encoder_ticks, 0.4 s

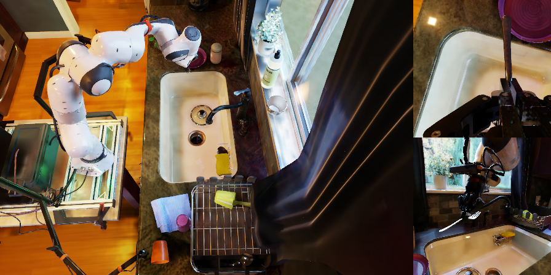R joints 23 15 17 -109 23 129 95, 453 462 192, -14 38 -91, 95 31 -2, 7. Camera 522 -549 1284, 3 45 -89, 100 -3 2
2312,2215,2238,804,2315,3511,3134,7

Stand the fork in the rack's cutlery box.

2293,2103,2216,711,2288,3475,3136,0
